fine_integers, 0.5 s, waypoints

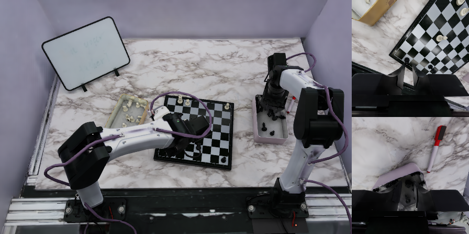R 379 -353 27, 21 -28 -94, -42 -89 17, 38. L 195 47 76, 44 19 -88, 52 -85 8, 24. Camera -169 45 953, 48 -1 -88, -2 -100 1
37941,-35337,2738,28166,-5968,3928,3766,19523,4659,7550,-28667,-8479,-7575,2427

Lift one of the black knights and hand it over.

37883,-35554,2121,28171,-5953,3709,3730,19458,4911,10671,-29342,-9086,-8106,2520
